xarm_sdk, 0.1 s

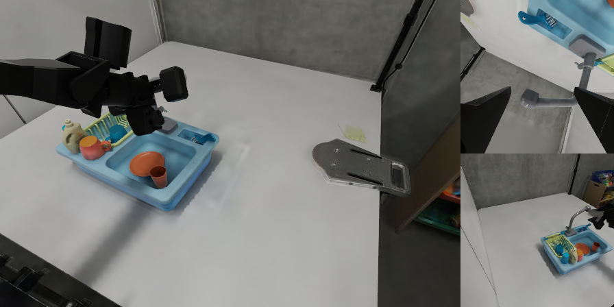R 603 -21 265, 84 -1 -54, -23 90 -37, 86. Camera 206 -359 576, 65 28 -71, 40 -91 1
arm.set_servo_cartesian([603.5, -21.3, 265.1, -145.7, 48.9, -138.6])
arm.set_gripper_position(850)

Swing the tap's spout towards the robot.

arm.set_servo_cartesian([609.7, -20.5, 273.9, -127.9, 32.6, -114.2])
